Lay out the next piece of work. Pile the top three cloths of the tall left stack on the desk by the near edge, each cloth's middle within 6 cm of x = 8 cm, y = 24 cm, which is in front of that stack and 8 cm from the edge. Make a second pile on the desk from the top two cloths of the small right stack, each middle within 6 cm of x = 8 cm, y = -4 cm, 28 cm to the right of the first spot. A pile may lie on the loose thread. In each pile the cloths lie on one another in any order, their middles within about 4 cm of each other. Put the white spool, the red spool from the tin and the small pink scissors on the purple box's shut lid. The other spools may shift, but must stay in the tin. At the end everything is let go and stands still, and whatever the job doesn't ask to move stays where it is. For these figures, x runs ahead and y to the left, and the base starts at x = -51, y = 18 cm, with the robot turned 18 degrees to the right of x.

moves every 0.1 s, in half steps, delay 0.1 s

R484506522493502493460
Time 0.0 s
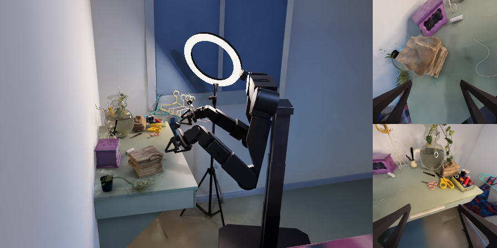C519 R490671754407535510511499599099e599697755 L478672638422562507540541582100e568687595

R465506546484506486460 L500508502
R451504568484510484460 L500510502
R450500572484510486465 L500512502
R453508568484510484481 L502512502
R453510568484510482494 L502510502
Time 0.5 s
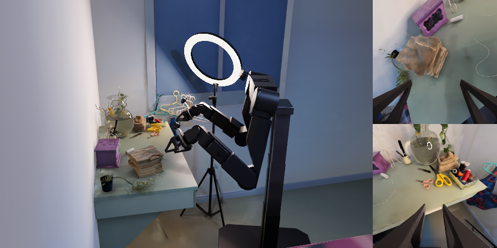C519 R483674763413549508515510598032e590695759 L478672638422562507540541582100e568687595

R451506566482508484500 L500506500
R451506568482510484500 L500504500
R453510568482510482500
R451510566482508482500
R451508568482508482500
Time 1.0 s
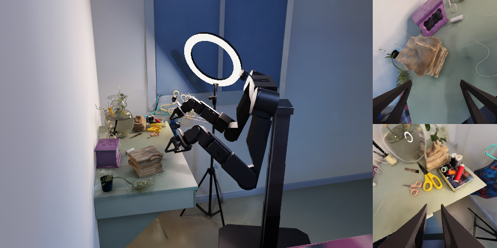C519 R473678777424564504523522595028e576689766 L478672638422562507540541582100e568687595

R453508568482510482500
R455508568482510482500e447452550
R455510564480508482500e450446554
R473508547492506487500
R471512531489504489500
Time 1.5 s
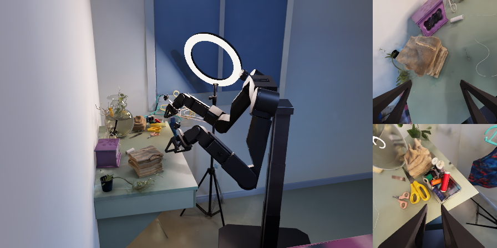C519 R464680792434576499534531589028e564680775 L478672638422562507540541582100e568687595

R471516526486504487500
R465514530486504487500
R479500525493504495500e481470530
R486506520493504495500e489474529
R488512517497502492500
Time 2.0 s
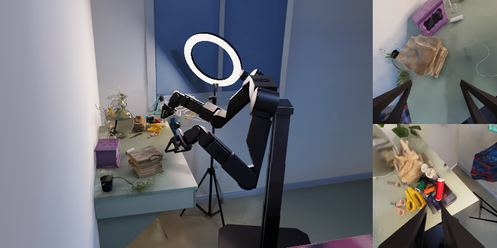C519 R459684797441581494540535585028e558673779 L478672638422562507540541582100e568687595

R481510514493502495500
R481502512494502497500
R485502514494502497500
R485502514496502496500e488476519
R485502514496502496500e490474521
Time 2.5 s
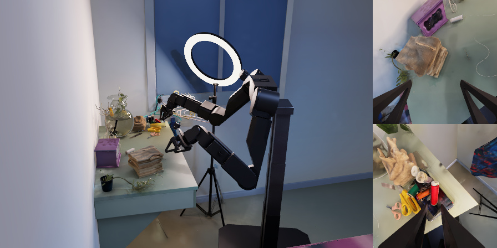C519 R457687799445583491543537582028e556670782 L478672638422562507540541582100e568687595

R490500517498502496500
R491496509
R493496505
R494494503
R494494503
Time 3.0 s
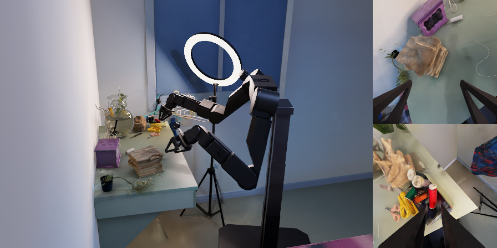C519 R456688801447584490544537582028e554667784 L478672638422562507540541582100e568687595

R494494503
R494494503
R494494503
R496494502
R498496502
hold
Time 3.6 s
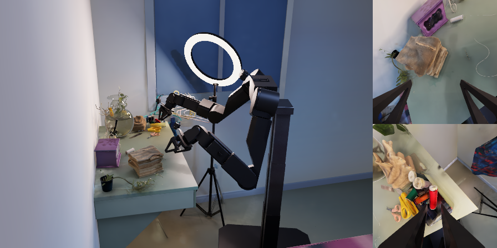C519 R455688801447584490544538582028e554667784 L478672638422562507540541582100e568687595

hold
R496504498
R491510493
R489514489
R488518483
R492514487
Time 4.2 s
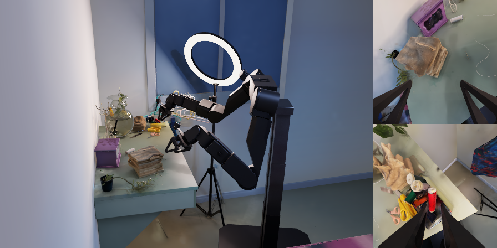C519 R454689802446584491545538581028e553666784 L478672638422562507540541582100e568687595

R492514485
R490514483e496494502
R488516483e494492505
R491518491
R492512501
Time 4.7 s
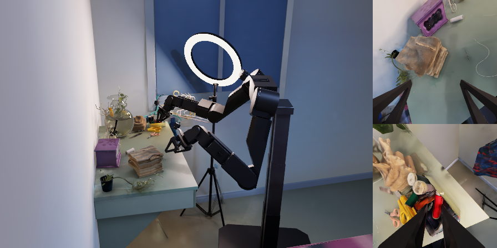C519 R452691799446584490544538581028e552665784 L478672638422562507540541582100e568687595

R494514501
R498514498
R502512496
R502512496
R501512494
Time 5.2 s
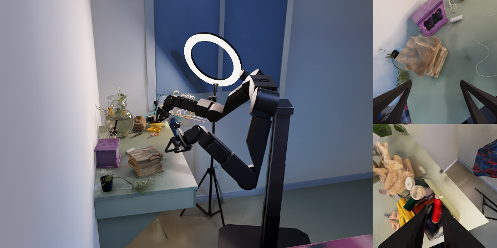C519 R451691800446584490544538581028e551664785 L478672638422562507540541582100e568687595

R502512496
R501512494
R504510496
R504510496
R502508496
R500506496
R502506498
R502506500
hold
R500502500500500500481
R500504500500500500481
R500498500500500502490
R498496500500500502495
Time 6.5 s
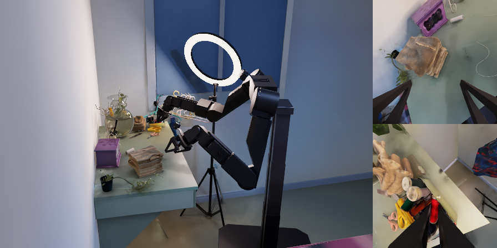C519 R451692801447584490545538581015e551664785 L478672638422562507540541582100e568687595

R498496500500500502495
R498496498500500502495
R500496500500500502504
R500496500
hold
R500480500 L502496502496504496460
R500460500 L506492503491508493460
R498432498506496499500 L506488503489508493473
R496418498512492499500 L500480500490506497493
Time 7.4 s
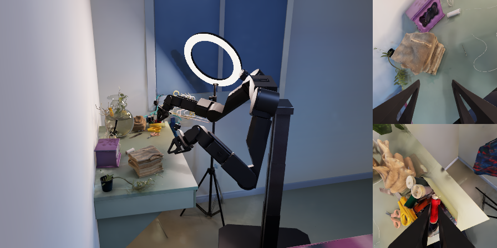C519 R452690799448585488544538581015e551663785 L480674638426567507545541579061e567686594

R491400505516492500500 L498482504494508499500e474474469
R489416511512496503500 L500486502494506501500e480474466
R493432491512494503500e493468523 L502484496490506499500
R502446466514492496500e492472519 L504482504492508497500
R498450466514490498500 L501480506492508499500
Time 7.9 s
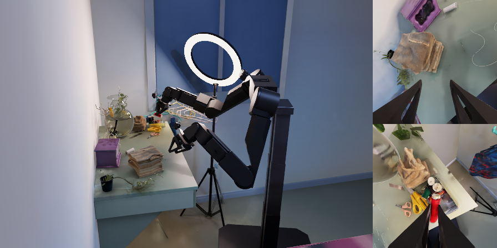C519 R452677796453588491541530586015e548658787 L481673639430571506550544575057e562681589

R491450455512492503500 L502480502490508497500e468462463
R496462444512494501500 L504482504489510495500e454430433
R495466424512488501500e484486498 L504476498483512496500
R494470412512486499500e480480498 L506476497483512496500
R497466420514486498500 L506478503483512496500
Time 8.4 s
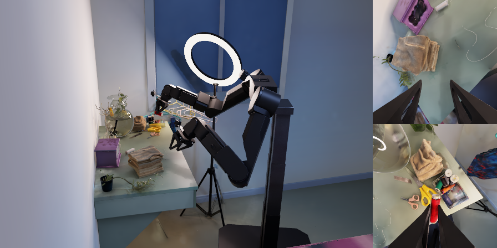C519 R453671783457590496536521591015e546655788 L482670640435576506559545567057e553668578

R495462426512490501500 L509482505485512494500e446394450
R495462424512488501500 L506480499483512494500
R499464436516488500500 L506480497485512496500
R501464437514490498500e469428512 L508484503487510495500
R501466436514490498500e464424506 L510484501487510493500e460408484
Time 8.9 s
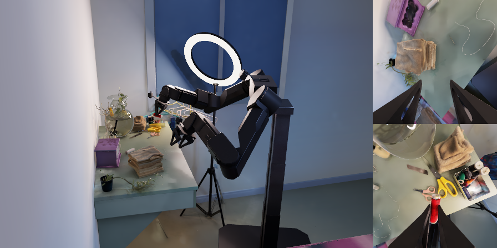C519 R453667763461592499529513595015e540646788 L484667642441581503568547556057e541646569

R497464438516490500500 L508480499483512494500e462406486
R498468434514490498500 L505478493483510496500
R500472428512488499500e459432479 L510486501487510493500
R498468414512486499500 L510486501487510493500e474428501
R498464416514486500500 L506480497487508493500e474420501
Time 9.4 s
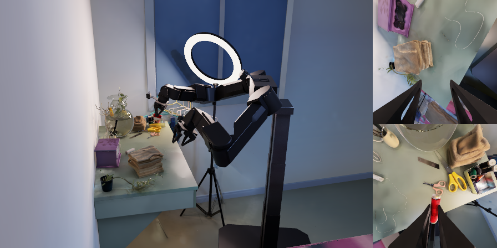C519 R454663748466594506524502597015e531630786 L487664644448585500577547544057e533629567

R498470416512486499500 L504478496485508496500
R499472420512488499500 L508484499487508493500
R497470422512490499500 L510488501489510491500
R496478448508492499500 L502486500492506499500
R495478458508494501500 L500488502494504499500e489452509
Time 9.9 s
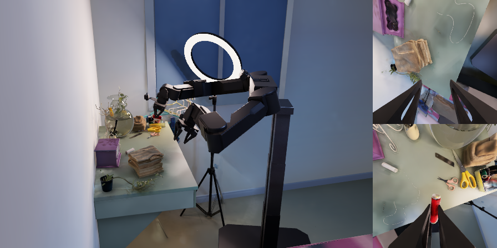C519 R455658729468594511514494599015e522617776 L489661644453588495582545534057e528614569

R496484464506496499500e482452466 L506492503491506495500e487450512
R494478460508496499500e482446462 L502482502492508497500
R491476473508496503500 L502492504496506498500
R494484479 L501494506498502498500
R496490484504500500500 L501492506498504498500e489456513
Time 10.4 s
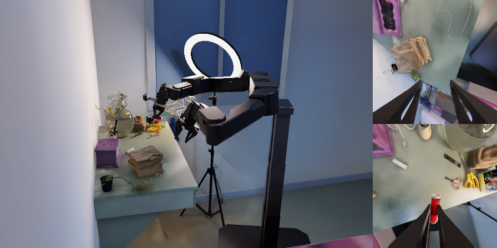C519 R455656720469594513510489599015e518609768 L491660643457590491585544529057e527607570

R494486479e491454471 L501490510498506498500e488444517
R491482477504498502500e491446471 L496484502492504503500
R489472489509498505500 L501496508
R491484489 L503498510498504498500
R492488487 L503494508e492456517
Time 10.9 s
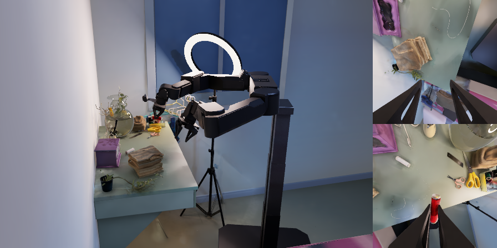C519 R455655716471595514508487599015e516602764 L491659643458590490586543526057e526600572

R494488485504500502500e495460474 L501494508498504498500e490444519
R493486489e498454478 L498486502494506503500
R488476499507500507500 L503496506
R490484503 L503498506e497488508
R492490501 L503498506e497488508
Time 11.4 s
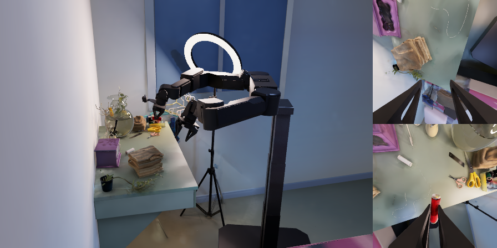C519 R456655713471595515507486599015e516598760 L491658643459590489587543525057e525594574

R492490501 L501496506
R492490501 L501498506
R494490501
R496492498
R498496498
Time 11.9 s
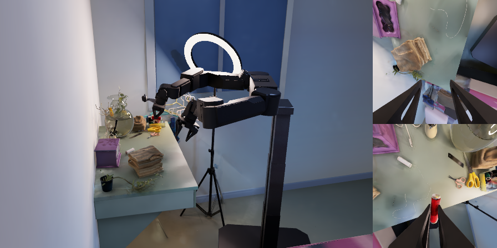C519 R455654714471594516508486599015e516597760 L491658644458590489587543523057e525593574

hold
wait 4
B504498505
B509496510
B513494515
B517493516
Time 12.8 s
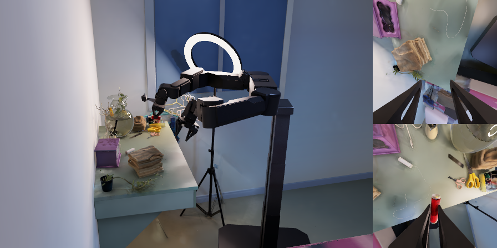C519 R454654713471594516507486599015e514597760 L491658644458590489587543524057e525592574

B518492518
B519492518
B519492518
B519492518
B519492518
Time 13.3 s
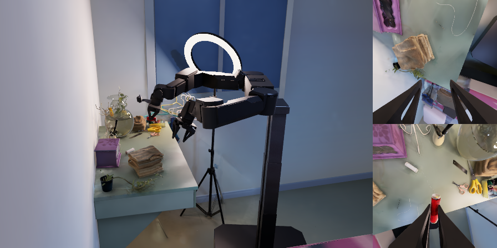C519 R448653708470594514503486599015e506597758 L488658641459590488586543528057e524592573

B518491518
B518491517
B518491518
B519492517
B519492518
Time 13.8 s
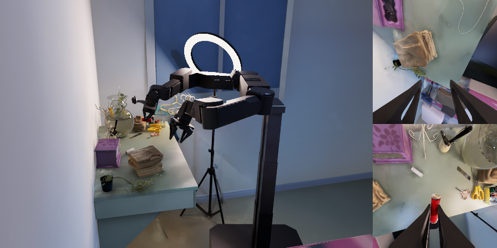C519 R441653703469594513499486599015e498597755 L484658638460590486585543531057e524592571

B519492518
B519492518
B518491518
B518491518
B518491518
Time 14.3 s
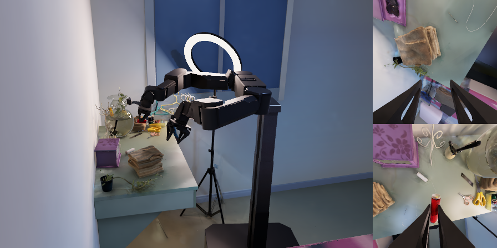C519 R435653698469594512494486599015e489597753 L481658634460590484583543535057e524592570

B518492518
B519492517
B519492517
B519492517
B519491518
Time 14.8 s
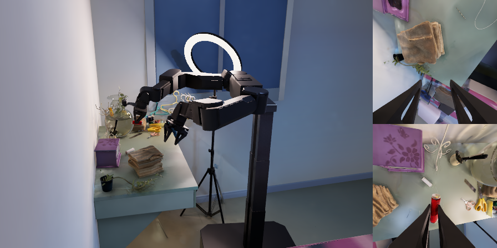C519 R429653693468594510490486598015e481597749 L478658631461590482582543539057e524592568

B518491518
B518491518
B518492518
B518492518
B518492518
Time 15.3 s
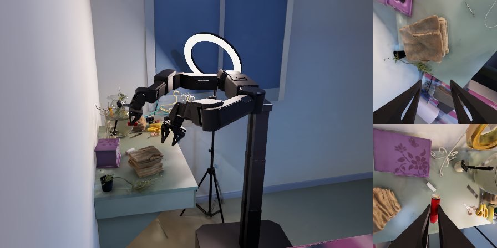C519 R424653687468594509485486598015e473597746 L475658627462590480580543542057e523592567

B519492518
B519491518
B519491517
B518491517
B518491517
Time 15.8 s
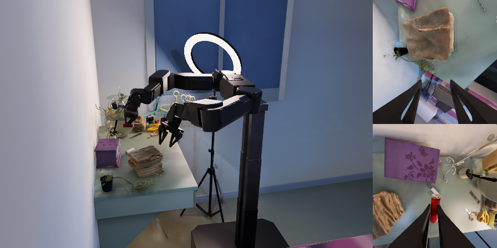C519 R418653681467594507481486597015e465597742 L472658624463590479578543546057e523592565

B518492518
B518492518
B514493513
B509495508
B505497504
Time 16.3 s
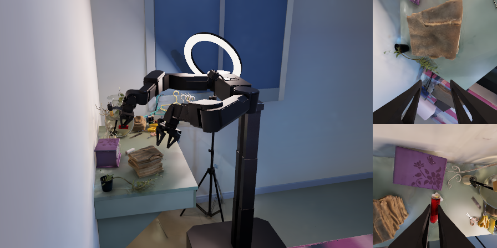C519 R414653675467594506477486596015e458597738 L470658620464590477576543549057e523592564

hold
hold
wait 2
R480512500
R459522500
R449536502
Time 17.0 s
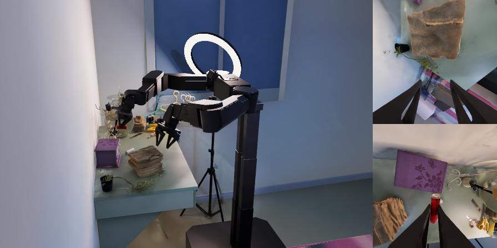C519 R410653674465594506476485596015e456597737 L469658620464590477576543549057e523592564

R453544500e499516473
R477544501499504494500e500508480
R485542505
R485542501
R486546499
